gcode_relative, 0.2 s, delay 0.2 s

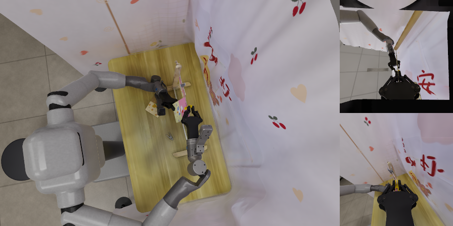R 536 104 479, 13 97 -19, 95 -18 -26, 11. L 474 132 335, 30 -75 59, 90 2 -44, 2. Camera 419 -20 1446, 3 12 -99, 98 -19 0

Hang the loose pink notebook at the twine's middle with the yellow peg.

T1 G91 G1 X0.0 Y0.0 Z0.0 A0.0 B0.0 C0.0 S0.0
T2 G91 G1 X1.0 Y-0.1 Z1.8 A0.0 B0.0 C0.0 S0.0
